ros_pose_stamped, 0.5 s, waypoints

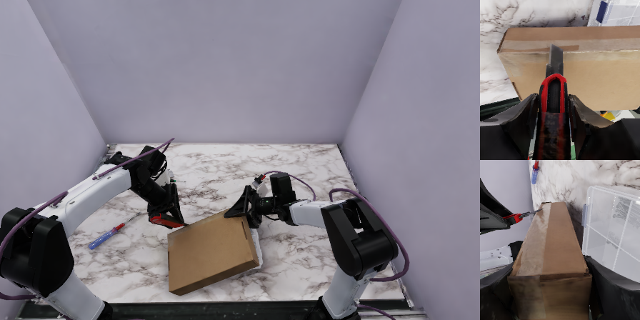R 297 -46 113, 19 90 -39, 4 -40 -91, 59. L 266 136 150, 4 -41 -91, 19 -89 41, 32. Camera -126 -44 816, 70 -3 -71, -2 -100 2
right_pose: {position: {x: 0.2967, y: -0.0456, z: 0.1126}, orientation: {x: -0.833, y: 0.034, z: -0.090, w: 0.545}}
right_gripper: {position: 0.0594}
left_pose: {position: {x: 0.2658, y: 0.1360, z: 0.1496}, orientation: {x: 0.973, y: 0.098, z: 0.000, w: 0.209}}
left_gripper: {position: 0.0322}

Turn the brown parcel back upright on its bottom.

right_pose: {position: {x: 0.2975, y: -0.0466, z: 0.1134}, orientation: {x: -0.832, y: 0.035, z: -0.091, w: 0.547}}
right_gripper: {position: 0.0196}
left_pose: {position: {x: 0.2653, y: 0.1389, z: 0.1647}, orientation: {x: 0.975, y: 0.096, z: -0.009, w: 0.199}}
left_gripper: {position: 0.0000}
